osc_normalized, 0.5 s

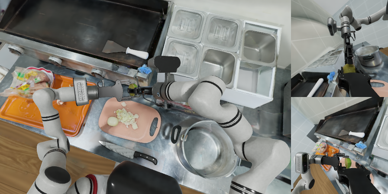R 382 130 312, 17 63 -75, 54 -70 -46, 63. L 385 157 287, 45 -87 -18, -82 -33 -47, 51. Camera 146 20 901, 34 11 -93, 31 -95 0

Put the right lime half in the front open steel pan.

[0.021, 0.074, -0.093, 0.000, 0.000, 0.000, -1.00, 0.000, 0.000, 0.000, 0.000, 0.000, 0.000, -0.42]
